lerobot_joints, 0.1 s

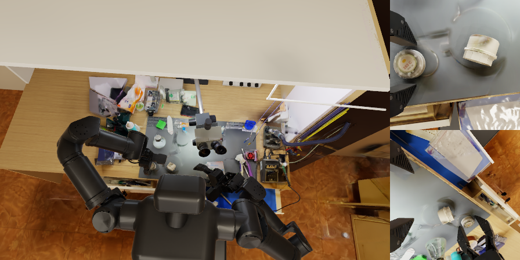R joints 33 -47 9 -139 40 -10 53, 235 -64 88, 23 65 -73, 67 44 60, 73. L joints 65 140 29 -130 59 44 -10, 274 210 13, -1 -1 -100, -99 15 1, 63. Camera 4 -47 1326, 36 1 -93, 7 -100 1
{"right_j1.pos": 33.4, "right_j2.pos": -47.0, "right_j3.pos": 8.8, "right_j4.pos": -138.6, "right_j5.pos": 39.5, "right_j6.pos": -9.8, "right_j7.pos": 53.2, "right_grip.pos": 68, "left_j1.pos": 64.8, "left_j2.pos": 139.7, "left_j3.pos": 29.4, "left_j4.pos": -129.7, "left_j5.pos": 58.8, "left_j6.pos": 43.6, "left_j7.pos": -9.5, "left_grip.pos": 59}

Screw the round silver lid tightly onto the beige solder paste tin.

{"right_j1.pos": 33.4, "right_j2.pos": -47.0, "right_j3.pos": 8.8, "right_j4.pos": -138.6, "right_j5.pos": 39.5, "right_j6.pos": -9.8, "right_j7.pos": 53.2, "right_grip.pos": 68, "left_j1.pos": 65.3, "left_j2.pos": 140.3, "left_j3.pos": 29.8, "left_j4.pos": -129.5, "left_j5.pos": 59.3, "left_j6.pos": 44.3, "left_j7.pos": -8.6, "left_grip.pos": 30}
